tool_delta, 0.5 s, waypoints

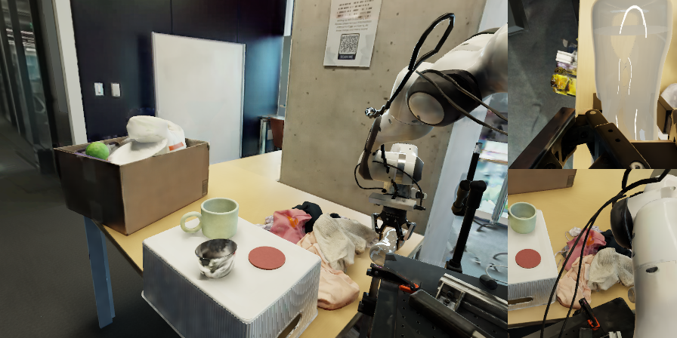R 495 522 851, -6 97 -21, -74 10 67, 52. Camera 557, 2 30 95, 100 -5 0

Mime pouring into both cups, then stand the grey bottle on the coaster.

R500502495499500500460
